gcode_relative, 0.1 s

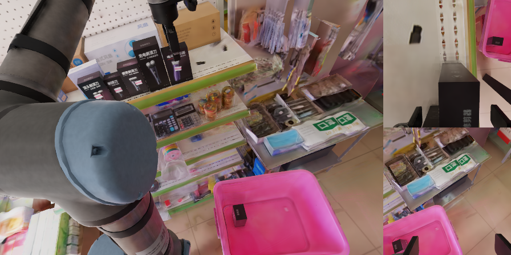R 378 -357 142, 49 -1 -87, 2 -100 2, 88. L 600 300 114, 0 0 -100, -83 -55 0, 81. Camera 71 3 468, 53 31 -79, 31 -94 -16

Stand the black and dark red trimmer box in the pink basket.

T2 G91 G1 X0.0 Y0.0 Z0.0 A0.0 B0.0 C0.0 S77.6
